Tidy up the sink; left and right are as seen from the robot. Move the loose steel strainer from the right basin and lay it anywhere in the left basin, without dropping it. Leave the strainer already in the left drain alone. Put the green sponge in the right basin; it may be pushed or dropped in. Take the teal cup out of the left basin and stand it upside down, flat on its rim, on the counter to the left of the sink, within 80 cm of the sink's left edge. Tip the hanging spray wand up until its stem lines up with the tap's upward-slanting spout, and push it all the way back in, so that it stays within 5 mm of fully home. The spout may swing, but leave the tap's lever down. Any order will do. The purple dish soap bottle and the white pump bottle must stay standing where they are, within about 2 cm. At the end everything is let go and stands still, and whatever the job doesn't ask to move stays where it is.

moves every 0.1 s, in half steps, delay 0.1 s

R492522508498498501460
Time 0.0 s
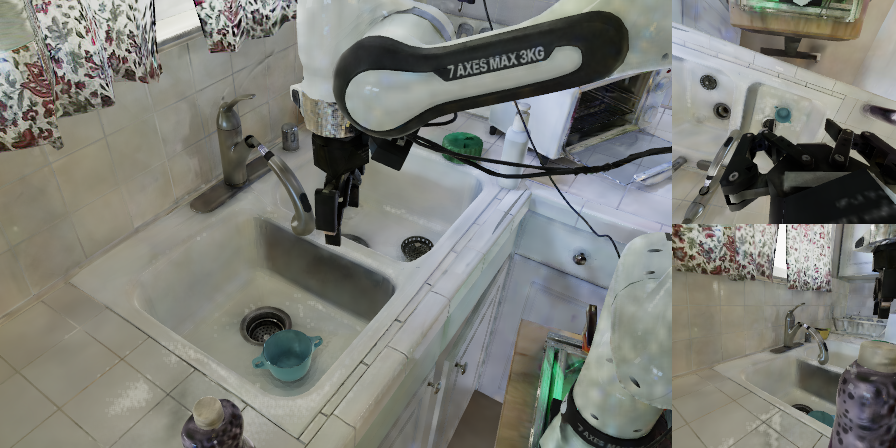C539 R504628406504600501469502405088e612545360

R485542515498496501460
R476566526496492502460
R469582533495490502462
R467590539495488502472
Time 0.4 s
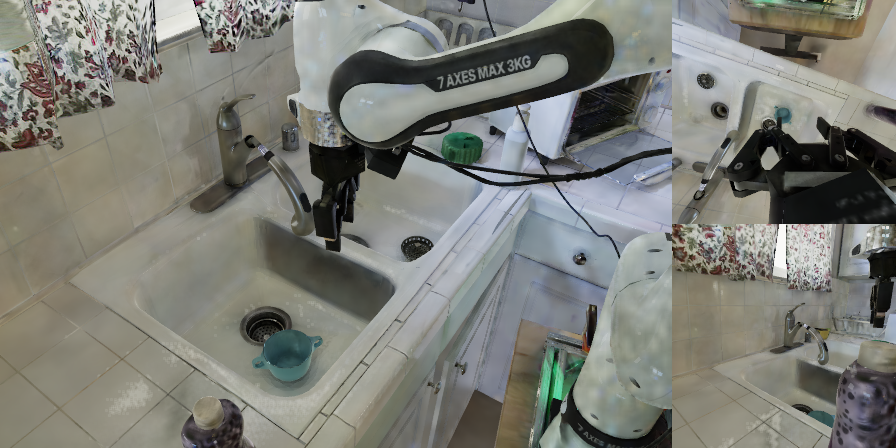C539 R503632407504600501470502405065e610545361

R472570530495490504481
R471570528495490504491
R469570529495490504500
R467576530493490505500
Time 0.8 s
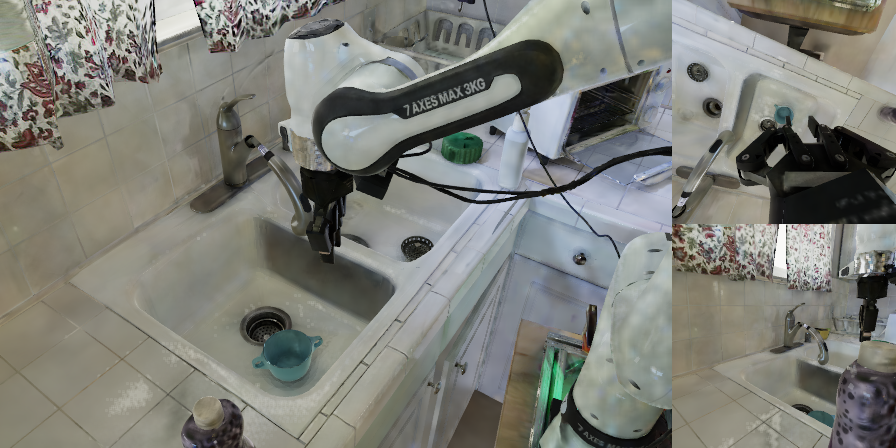C539 R499645412504600499475500403037e601545365

R472562525493492505500
R470566526493490505500
R467570530493490505500
R464578533493490505500
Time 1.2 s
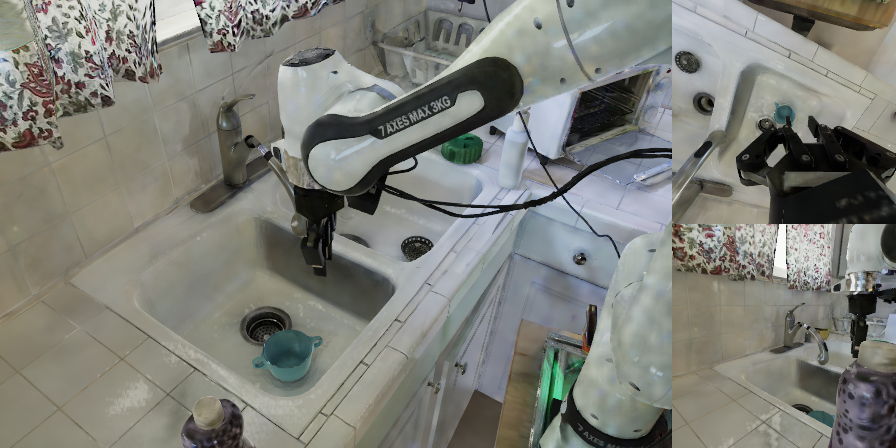C539 R496656416504600497479498402037e594545369

R469562529495492504500
R467566530495492504500
R462568532493490505500
R457574536493490505500
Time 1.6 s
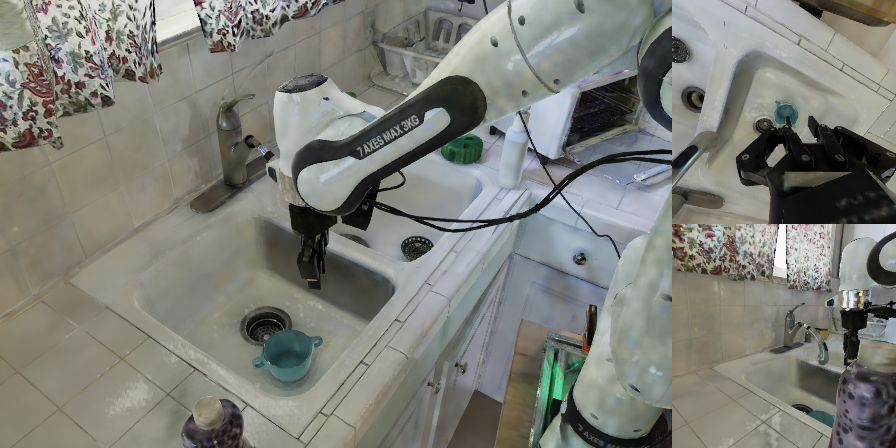C539 R493667419503600496483496401037e586547373

R462560534493492505500
R461564537495492504500
R460568537494490507500
R456576539494490507500
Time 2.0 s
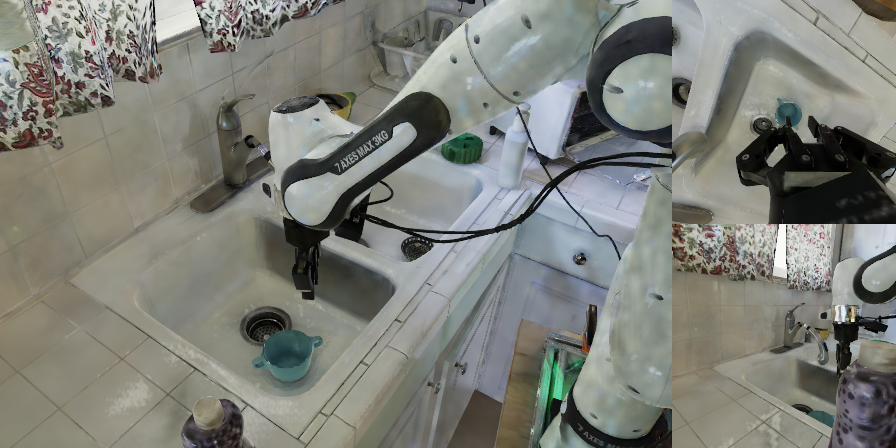C539 R489677423503600493488494401037e577550378

R462562534495492504500
R461568537495492504500
R457568536495490504500
R457568536496490506500
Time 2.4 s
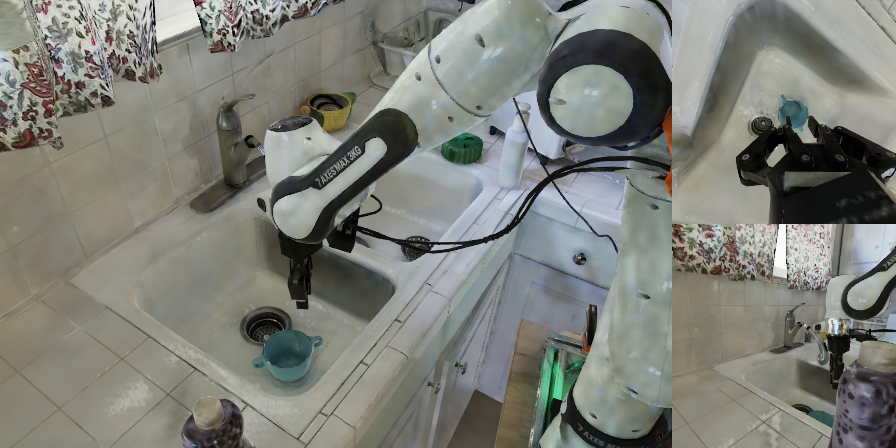C539 R486688427502600491492492401037e569554383

R460564533496492506500
R463556529496492506500
R465546524496494506500
R468536521496494506500
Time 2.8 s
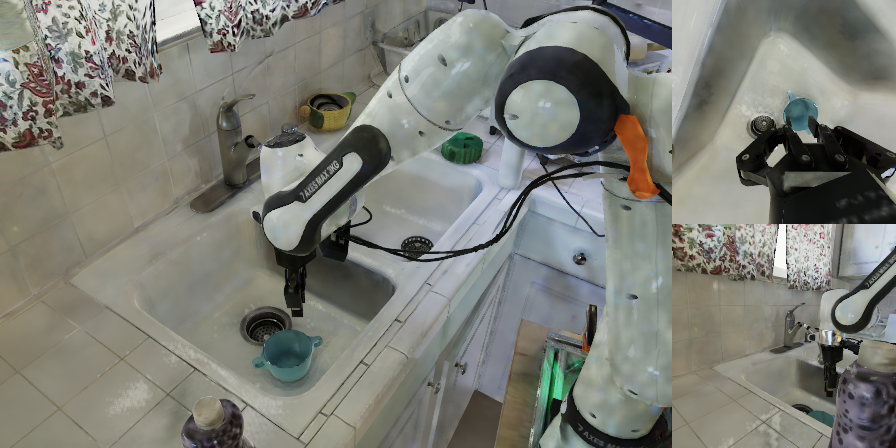C539 R483697431502599490496490401037e561559387

R470526517496496506500
R472520517496496506500
R473518514498496505500
R475516513498496505500
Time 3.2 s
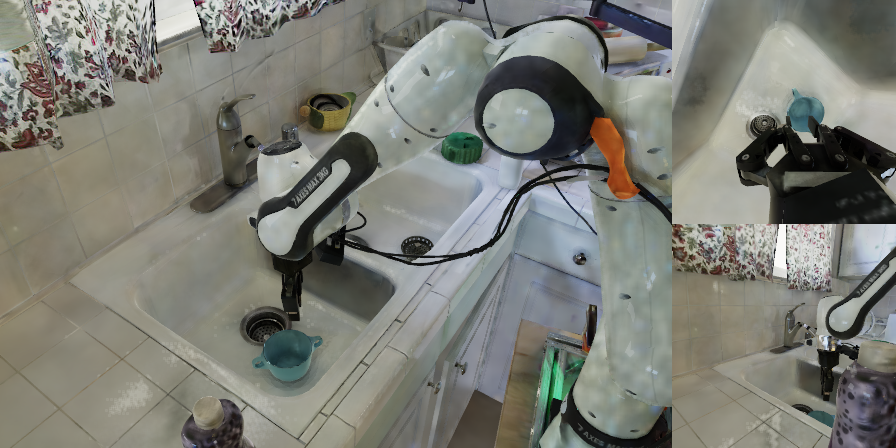C539 R481702432502599489497489401037e558562390

R477516512498496505500
R477516512498498505500
R481512511498498505500
R482506508498498505500
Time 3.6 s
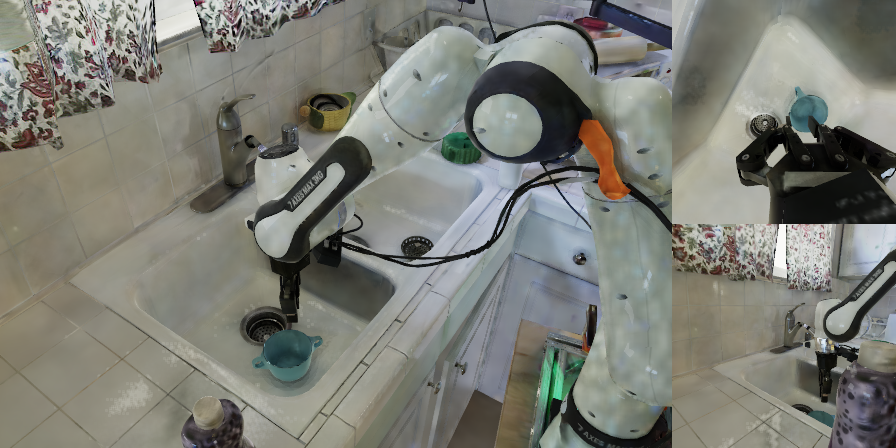C539 R480704433503599489499489401037e556564391

R483502505498498505500
R483500505498500505500
R485498505498500505500
R485498505498500505500
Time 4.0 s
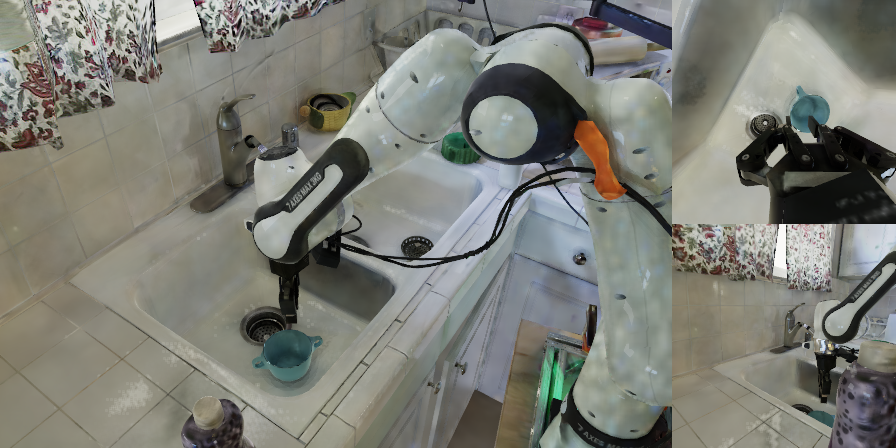C539 R480705434503599489499489401037e555565391

R487500506
R491500504
R496502502
hold
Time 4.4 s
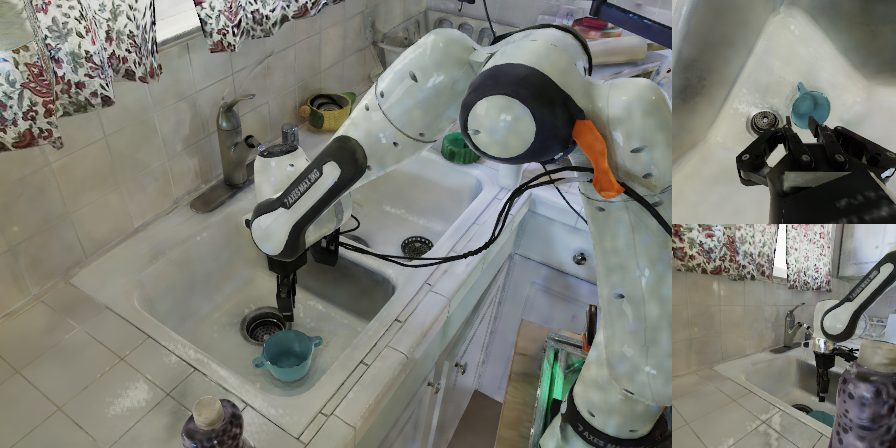C539 R478705434500599488499488401037e555565392

hold
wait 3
R500510500
R500524500
R500552500
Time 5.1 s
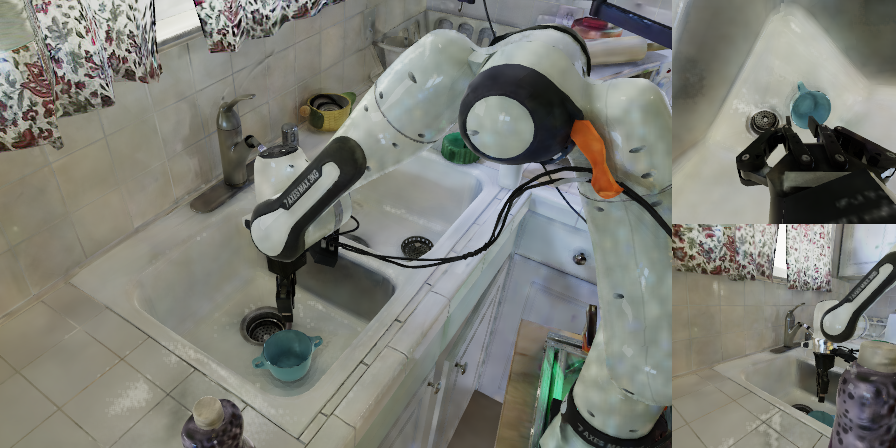C539 R478705434500599488499488401037e555566393

R499576498
R499588498
R498590501
R495570502
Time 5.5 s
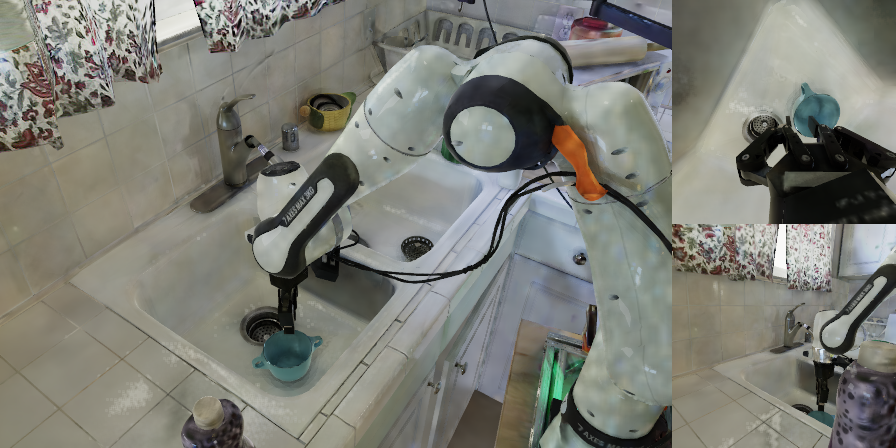C539 R478713434500599488499488401037e552569394

R493550503
R493526503
R493508503
R495500502501500502463
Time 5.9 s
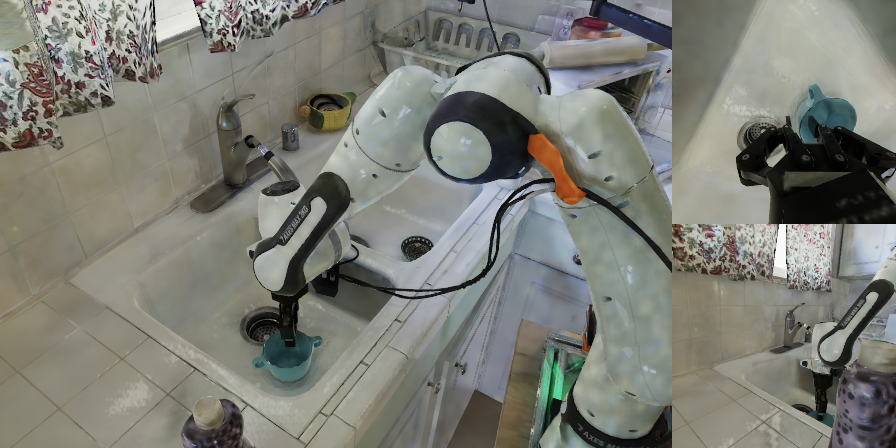C539 R478723434501599488499488401037e547575397

R496496502501500502463
R498498501500500500466
R500498500500498500476
R500498500500498500486
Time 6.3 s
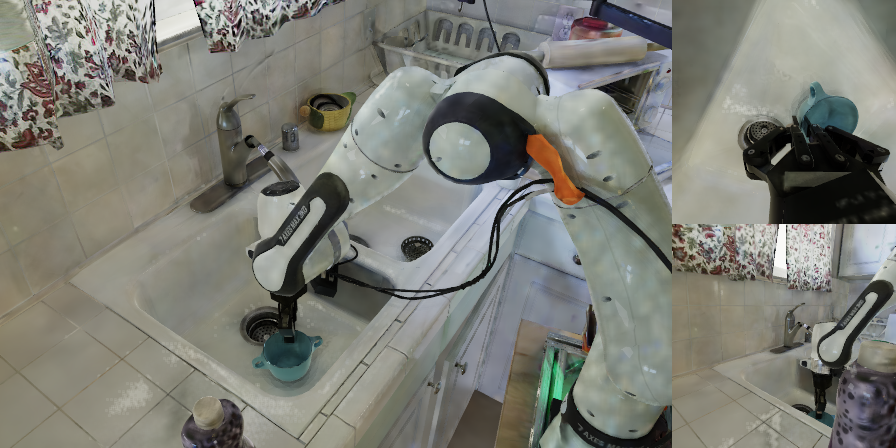C539 R477723434500599488499488401010e547575397

R502498499500500500494
R502500499500500500495
R502500499500500500495
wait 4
R502478499
R502458499
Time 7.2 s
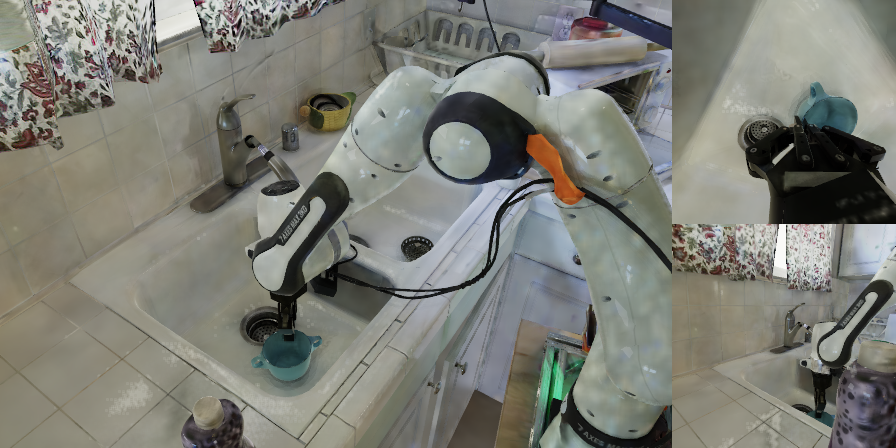C539 R477723434500599488500488401005e547575397

R504416498
R507378497
R513348494
R519332494
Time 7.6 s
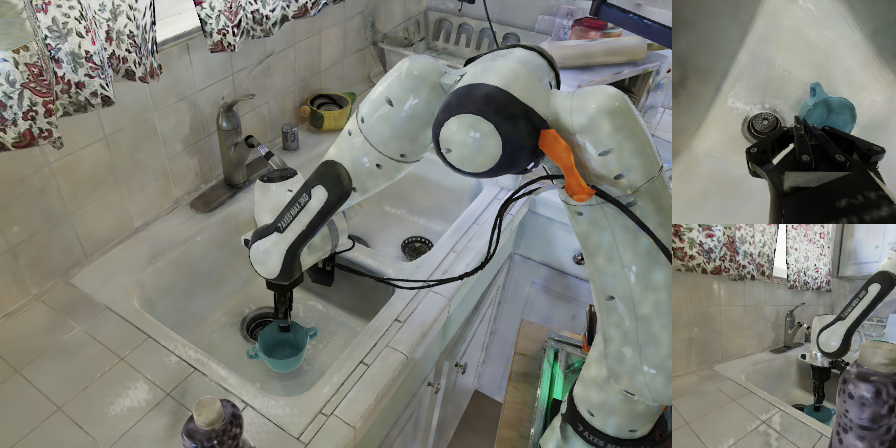C539 R475714435498599488500488401005e551571395

R525330493
R528334494501502493495
R530340493501502493495
R529346496501502493495
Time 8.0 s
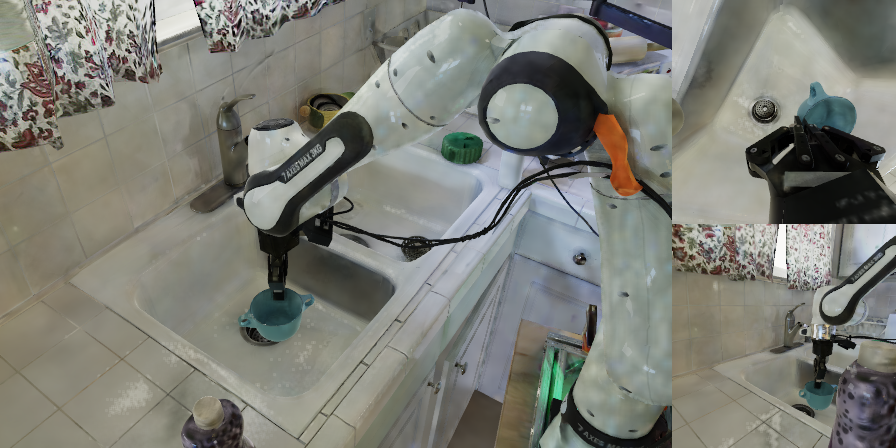C539 R474690435497599487501487401005e560561390

R527360497503504492495
R522370501503504492495
R519412503503504492495
R518450505504504494495
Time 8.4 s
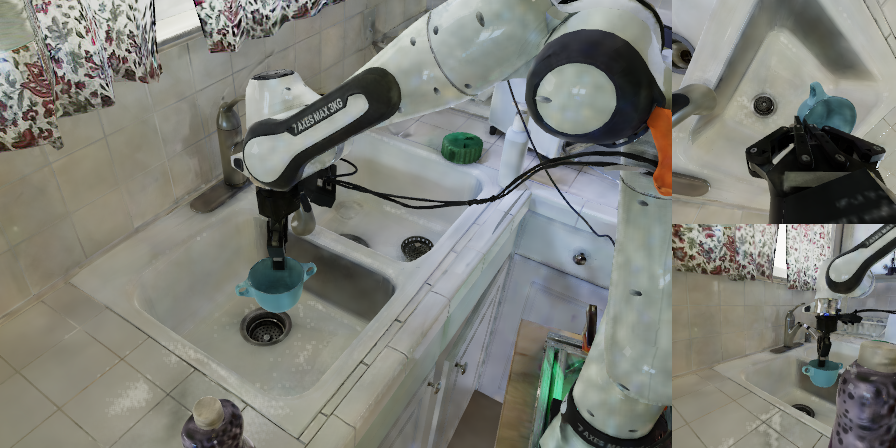C539 R475672434497599486501486401005e568555385

R518480505503504492495
R518496505503502492495
R516498506503502492495
R516498506503502492495
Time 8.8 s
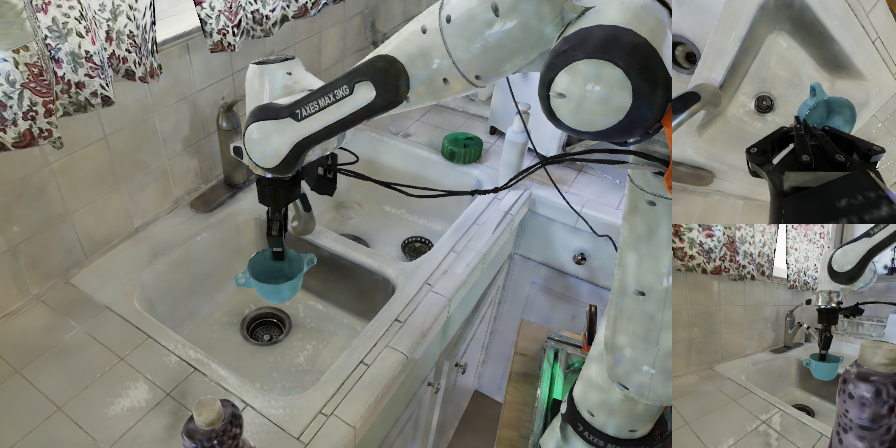C539 R476666433497599486501486401005e571553384

R511496506504502494495
R505496502
R500494500
R499494498
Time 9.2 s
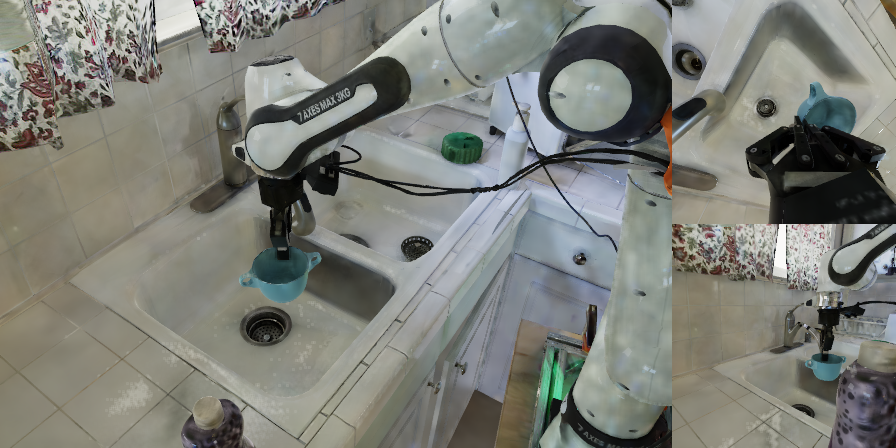C539 R478667434500599488500488401005e571553384

R499494498
R500496500
hold
hold
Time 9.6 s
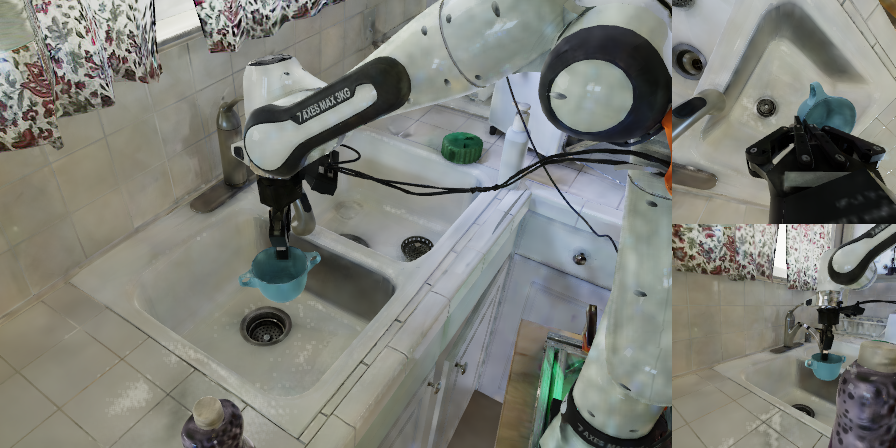C539 R477666434500599488500488401005e571553383

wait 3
R491500484500494500495
R482500469500486500495
R468500446500474500495
R453500429498466501495
R455500432498466501495
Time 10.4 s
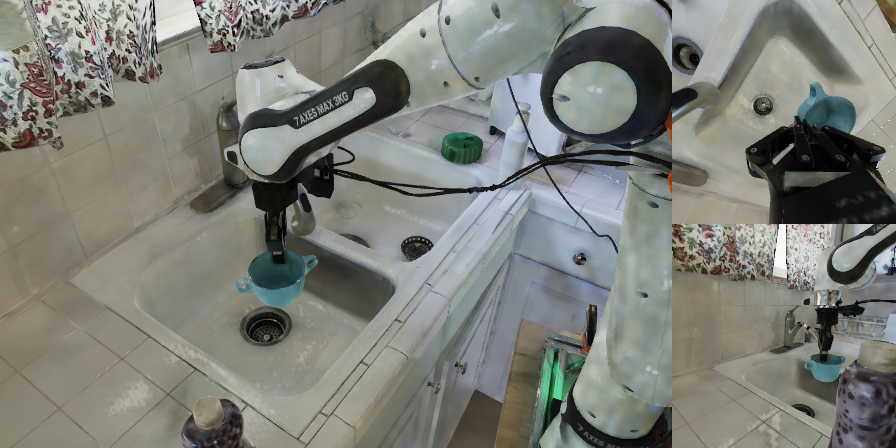C539 R475666429501599488506488401005e570553382

R452502431498462501495
R451506432498460501495
R452510440498464501495
R448512437498462501495
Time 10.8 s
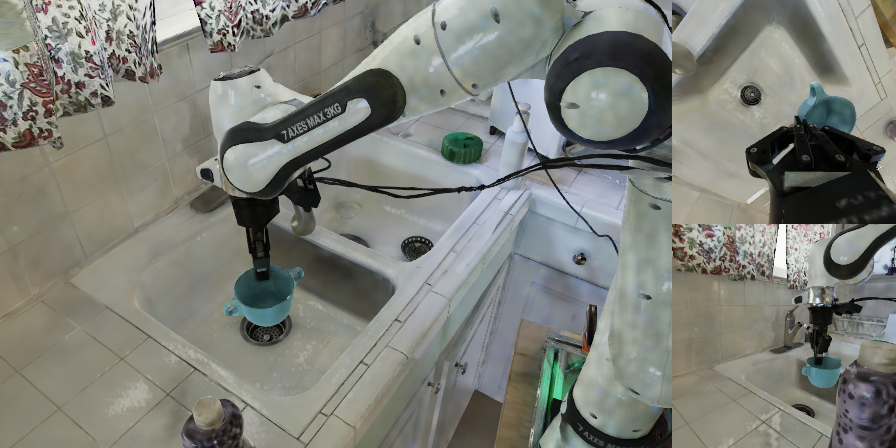C539 R469664418503599489523488403005e569553380

R447514434497460499495
R451512438497464499495
R449512433498462501495
R447512429498460501495
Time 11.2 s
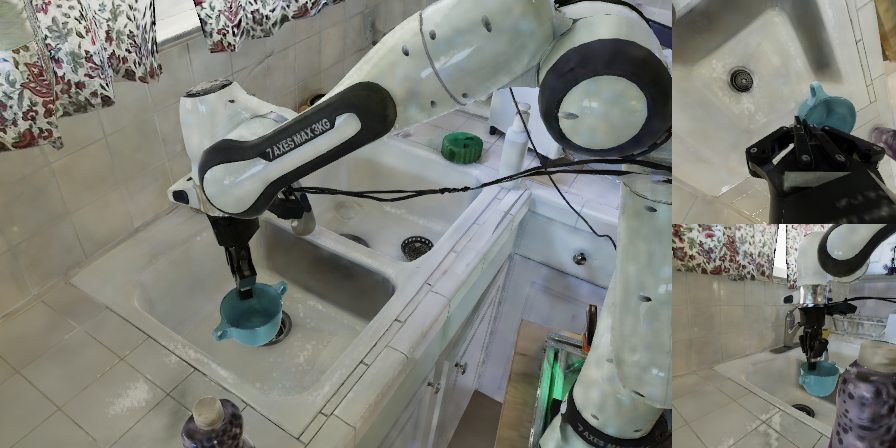C539 R463665407505599490540488409005e566554379

R452512436498464501495
R452514431497462499495
R453514427497460499495
R455514432497462499495
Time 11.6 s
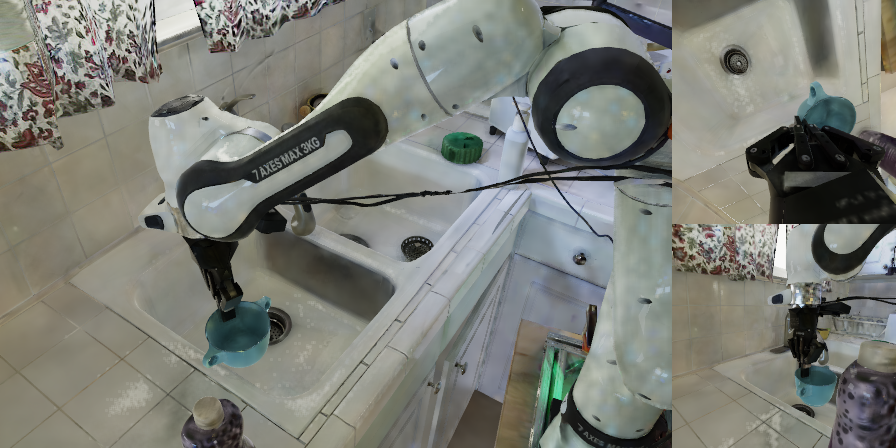C539 R458665396507599491555489417005e562556377

R451514428498462501495
R449514424498460501495
R452514431496464500495
R453514427496462500495
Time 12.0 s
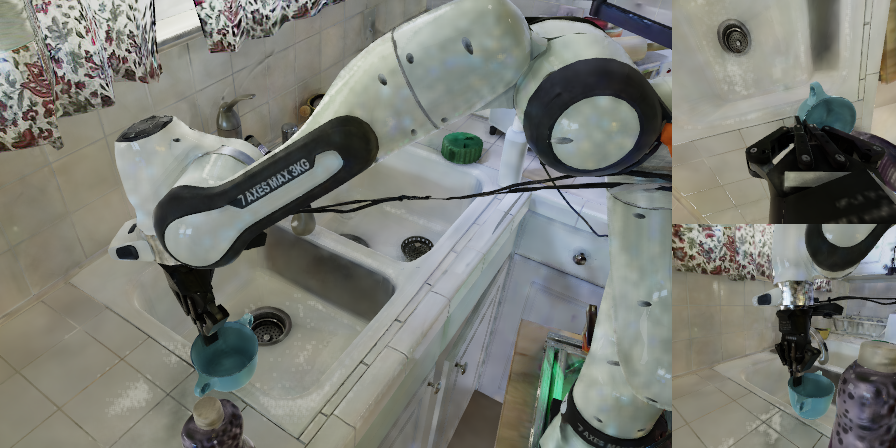C539 R453665386508599493568489427005e559557375

R452514430496462500495
R452514431496464500495
R461514451497474499495
R465518461497478499495
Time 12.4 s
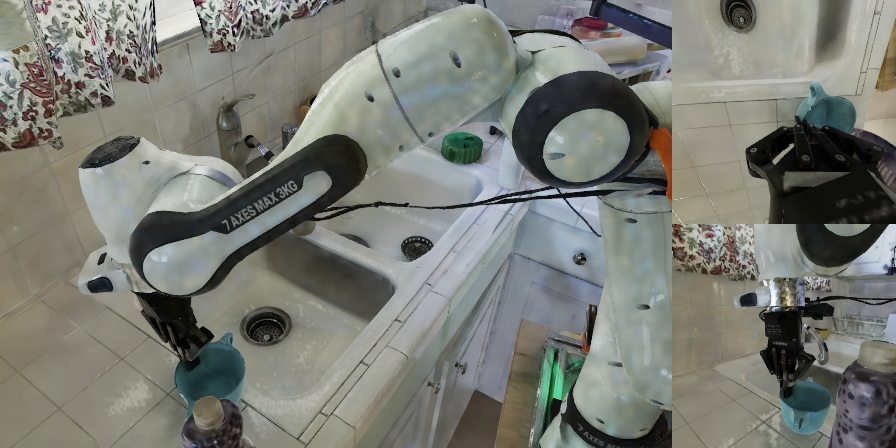C539 R448666373510599494580489441005e555560373

R468522466496478500495
R470522467496480500495
R473522468496482500495
R475520474496484500495
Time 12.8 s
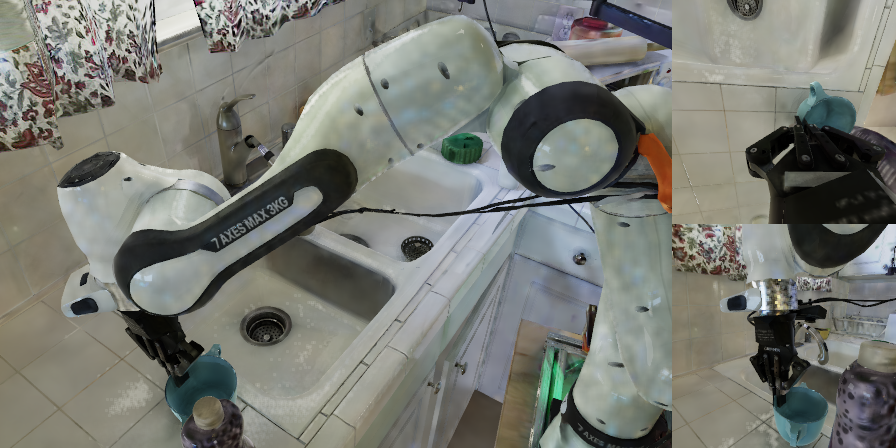C539 R445667368511599495585489448005e552562372

R479522483496488500495
R483524490496492500495
R486526493496494500495
R487528495496494502495
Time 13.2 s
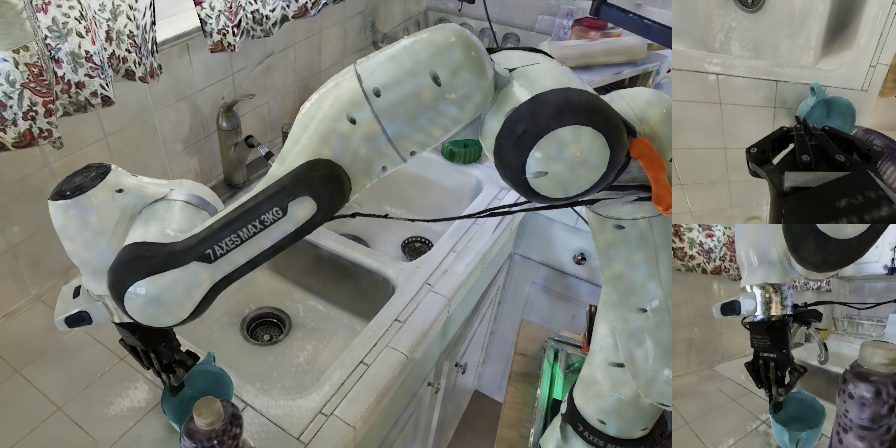C539 R444669366511599496586488451005e550564372

R484530494496494502495
R484524494496494502495
R482520493495496504495
R482516493495496504495
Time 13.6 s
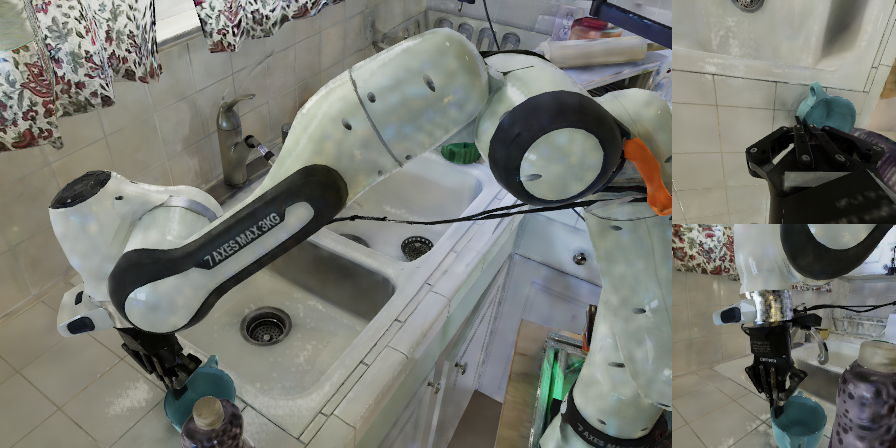C539 R444671366513599496586487452005e549564372

R482512493495496504495
R482512493495496504495
R482512493495496504495
R482512495495496504495
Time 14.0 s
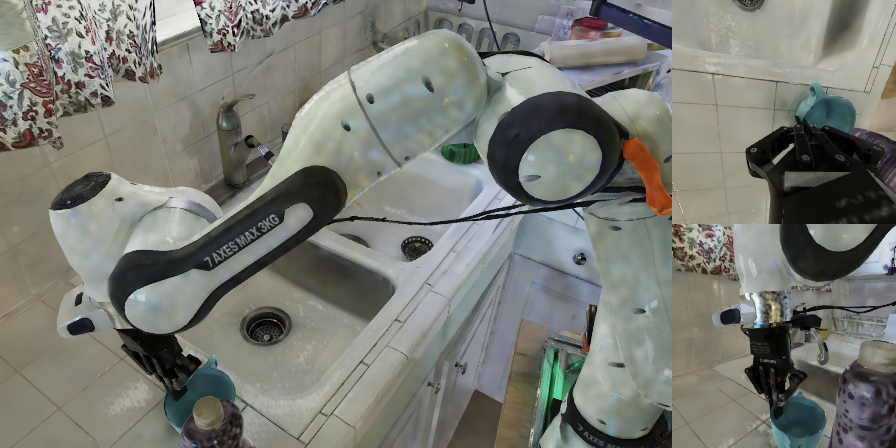C539 R444672366512599496587487452005e549565372

R487510495
R492506497
R497504497
R499504498
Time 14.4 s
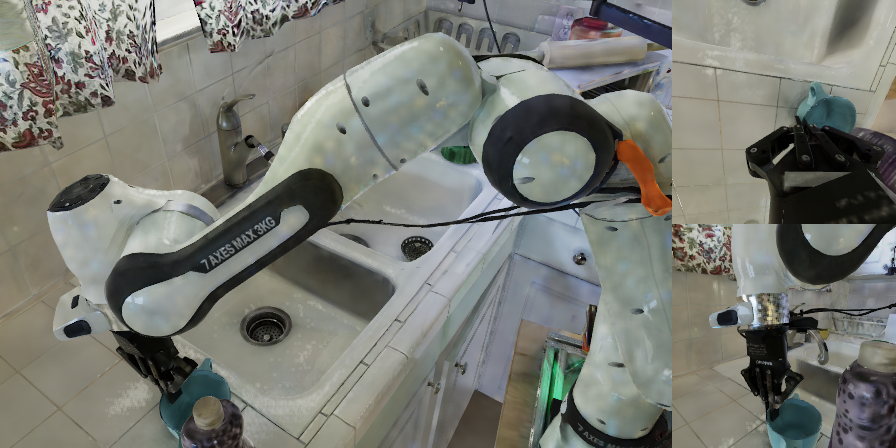C539 R442672366511599495588488454005e548565373

R499504498
R499504498
R499504498
R499504498
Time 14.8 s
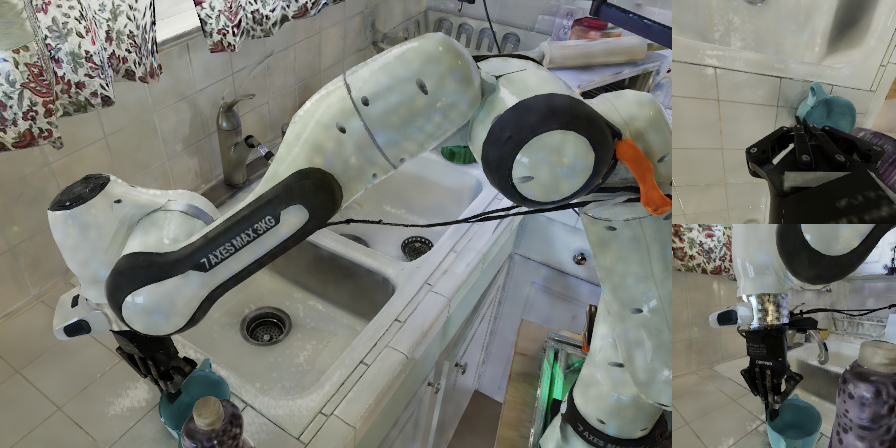C539 R442672366511599494588488454005e548565373

R499504498
R499504498
R501504497
R501504497
R501504497500500500532
R501504497500500500532
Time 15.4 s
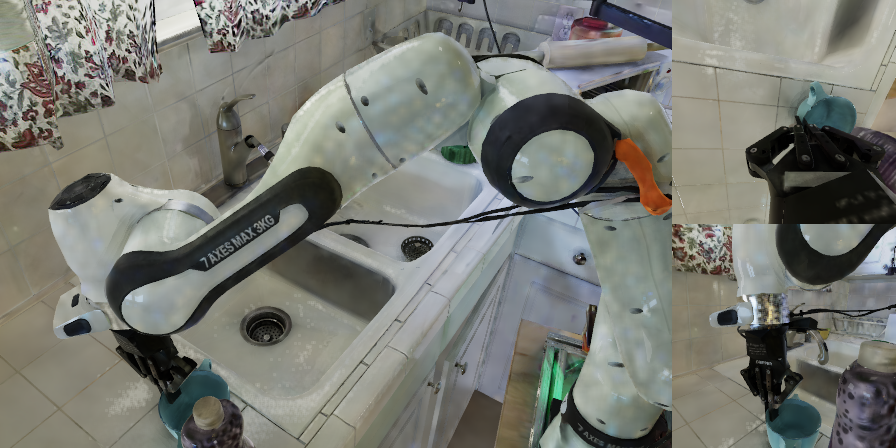C539 R442672366511599494588488454005e548566373

R501502497500500500530
R506498499501500497521
R506490499502500499512
R504486500
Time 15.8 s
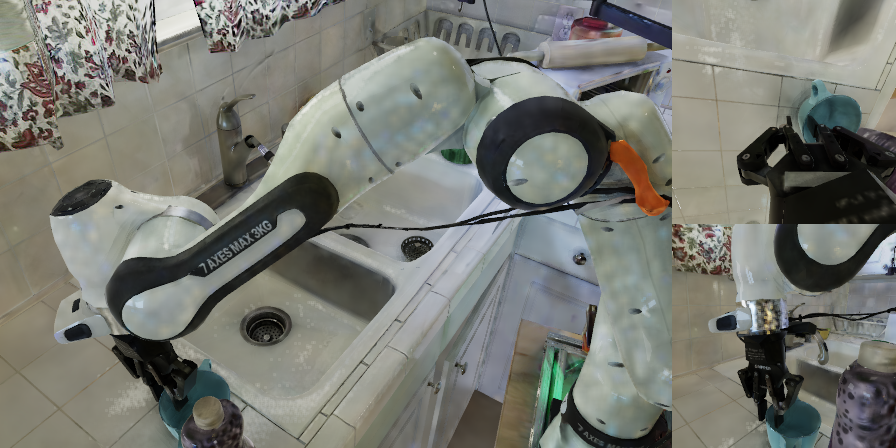C539 R442675365511599494588488454036e547566373

R504486500
R505486502
R505488502
R507492501
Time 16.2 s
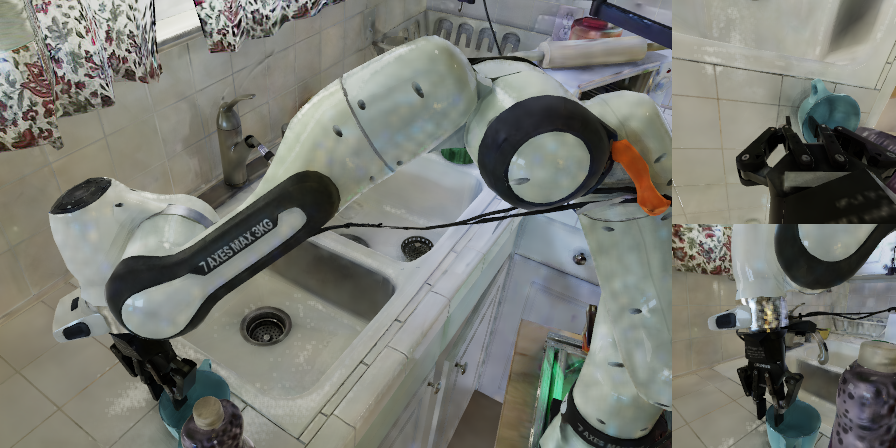C539 R441673365510599494588488454037e547566373

R510498502
R508500503
R506502504
R505478502497500499500
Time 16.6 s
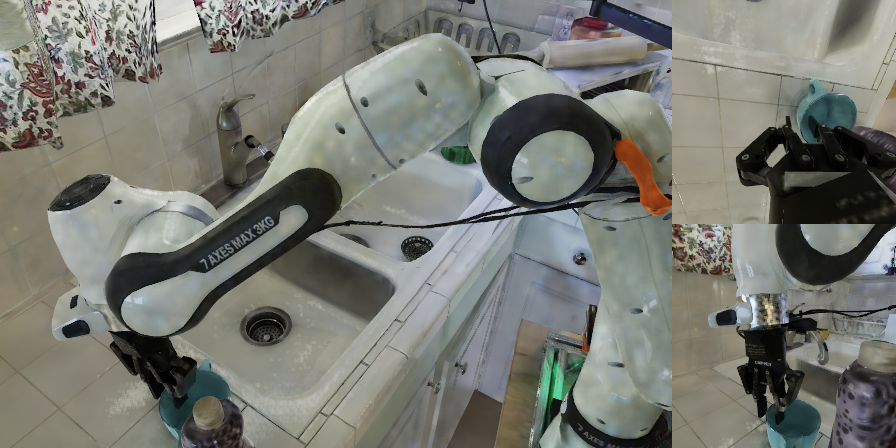C539 R442673365510599494588488454037e548565373

R503450503494500501500
R507436516481498506500
R509428531470496511500
R516448552459494516500
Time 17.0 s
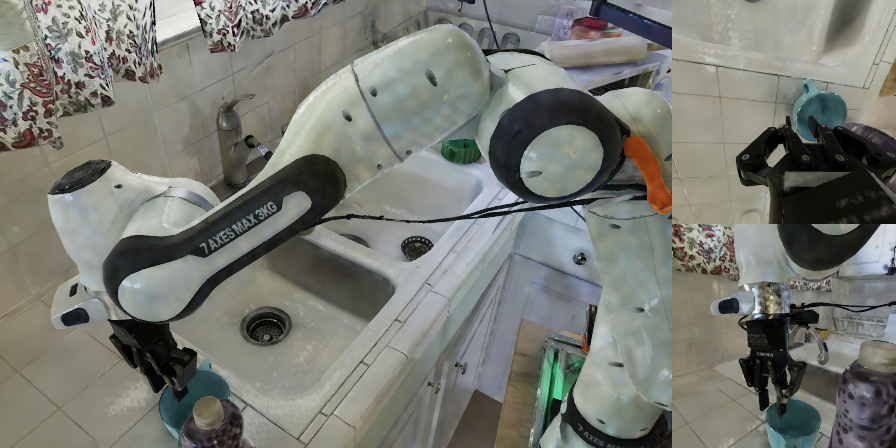C539 R442668365510599492588487454037e549564373

R526470565453492516500
R532490569451492517500
R530498568450492520500
R527500562449492523500
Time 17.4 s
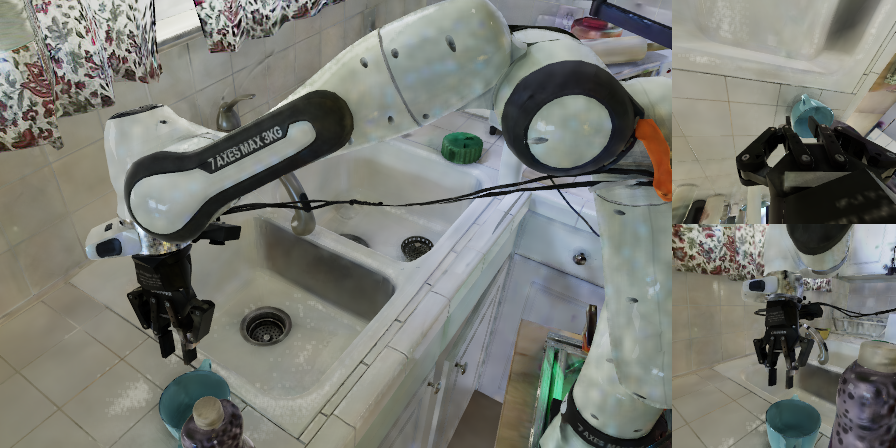C539 R445661374504595470590483459037e556561379

R528498560449490523500
R525496552449490523500
R520498546449490523500
R510506533449492523500
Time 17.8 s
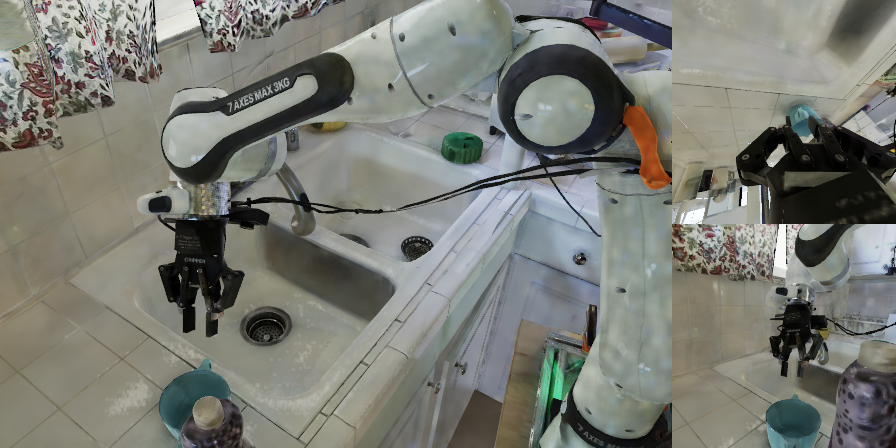C539 R450660385497585447592482466037e559560387

R503514523447492523500
R495522509447492523500
R487526499445492524500
R482528493445492524500
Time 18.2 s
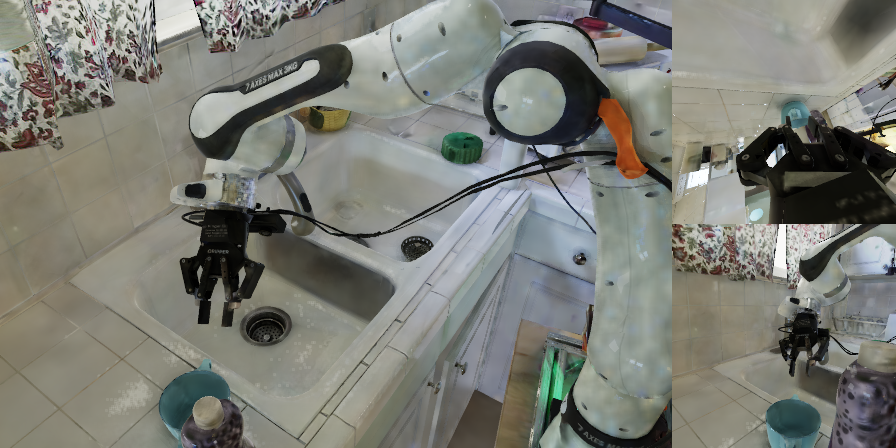C539 R455661389492568427595483473037e560564395

R478528490446492526500
R478528490446492526500
R479526492444494527500
R480526494443494525500
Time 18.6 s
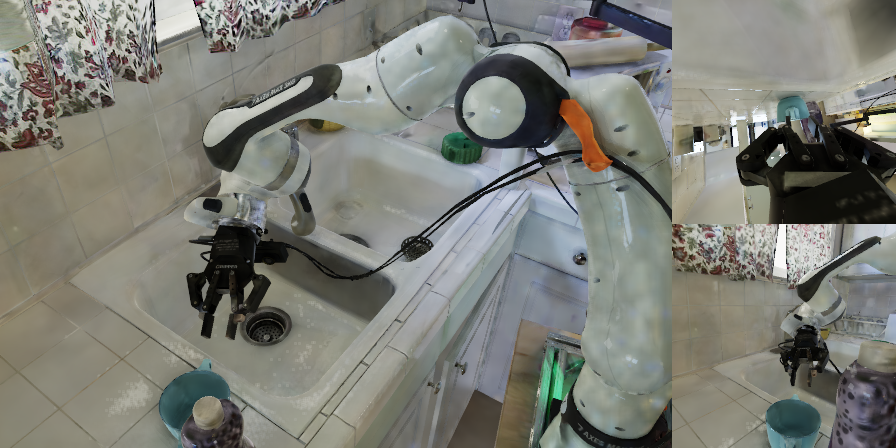C539 R456666386490543410597486482037e556574406

R479524498445496524500
R477518503459498520500
R478516505462500519500
R478510505467498519500
